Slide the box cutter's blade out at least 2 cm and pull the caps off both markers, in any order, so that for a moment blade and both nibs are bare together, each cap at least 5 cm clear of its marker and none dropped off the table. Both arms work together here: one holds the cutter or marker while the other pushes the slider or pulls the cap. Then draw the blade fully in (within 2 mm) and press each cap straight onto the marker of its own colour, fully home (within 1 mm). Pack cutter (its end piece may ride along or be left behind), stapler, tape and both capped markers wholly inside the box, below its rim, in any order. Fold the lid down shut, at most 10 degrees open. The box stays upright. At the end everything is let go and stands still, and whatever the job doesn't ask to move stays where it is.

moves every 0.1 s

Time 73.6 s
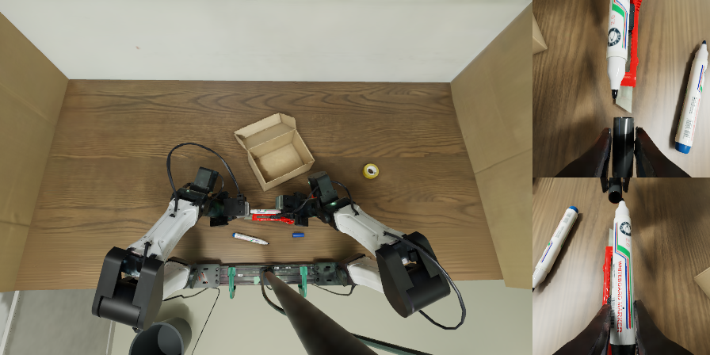C571 R516712292423564500499499600016 L485713290556583499502497400015

R502508495498500498490
R501505497
R500502498
hold
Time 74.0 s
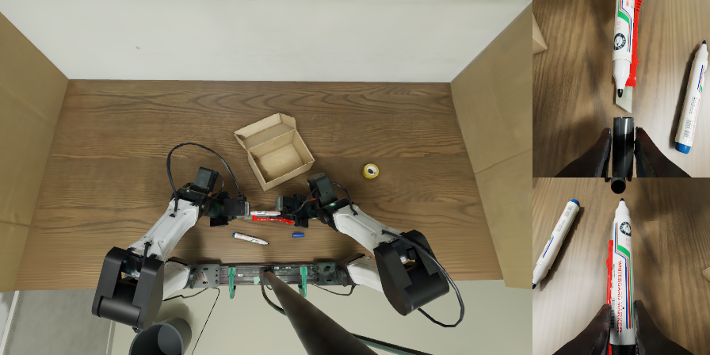C571 R516714291425566499500501600016 L485713290556583499502497400015

hold
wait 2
L503501502501501499490
L505502503501502498490
L505504502500503498490
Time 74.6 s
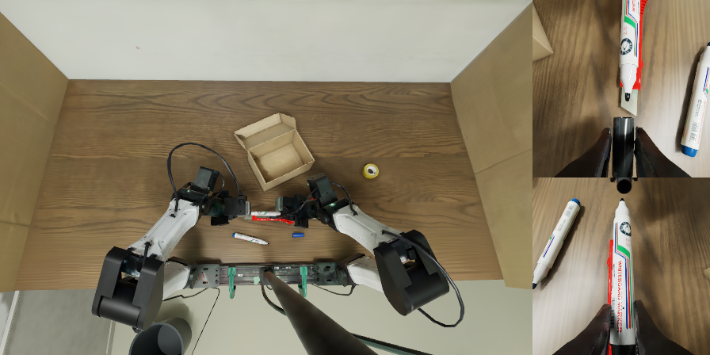C571 R516714291425566499500501600016 L485713291557582501501500400015

L503504499498502498490
L503503498498502498490
L503501498
L502501498
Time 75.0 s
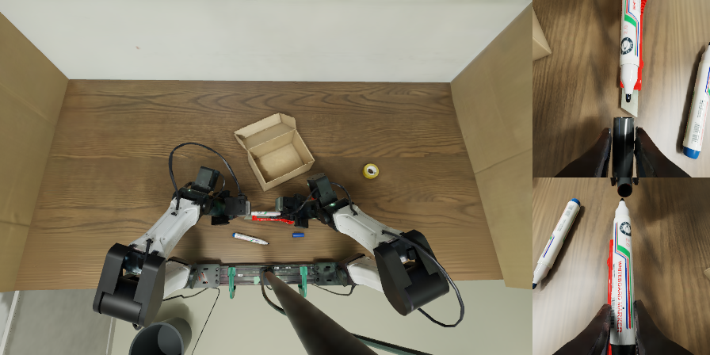C571 R516714291425566499500501600016 L486714292557582500501500400015

L502501498
L502501498
L502501499
hold
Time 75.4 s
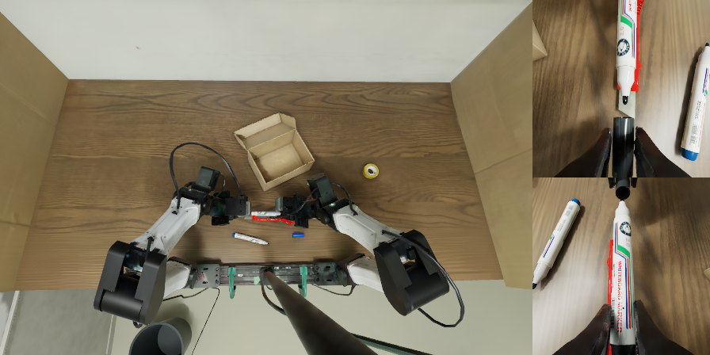C571 R516714291425566499500501600016 L486714291558581498500498400015

hold
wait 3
L501499501
L502499501
L504499501
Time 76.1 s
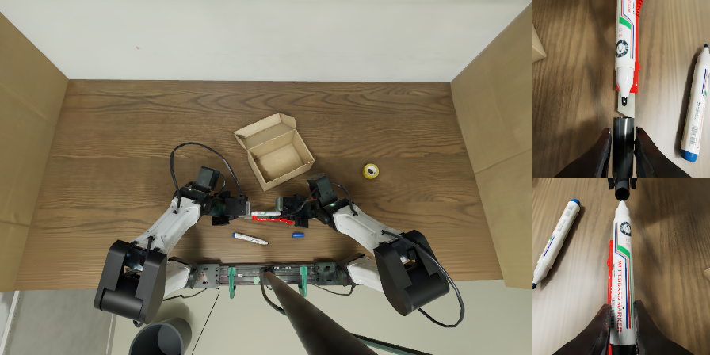C571 R516714291425566499499501600016 L486714291558581498499498400015

L507499500
L508499500
L508500500
L507500500
